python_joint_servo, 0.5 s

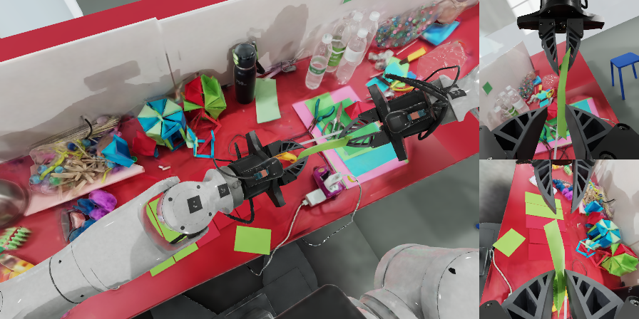R joints 14 30 0 -119 39 -4 82, 269 -328 389, 34 64 -69, 92 -6 40, 9. L joints 22 -60 -7 -119 -46 17 -8, 285 -226 386, 5 -97 -25, -92 5 -39, 29. Camera 114 7 892, 39 -21 -90, -48 -88 0
right.servo_j([0.249, 0.523, 0.006, -2.083, 0.675, -0.066, 1.423])
right.gripper.move(0.009)
left.servo_j([0.381, -1.041, -0.114, -2.082, -0.796, 0.299, -0.140])
left.gripper.move(0.029)

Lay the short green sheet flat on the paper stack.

right.gripper.move(0.000)
left.servo_j([0.346, -0.907, -0.174, -2.178, -0.861, 0.312, -0.196])
left.gripper.move(0.030)
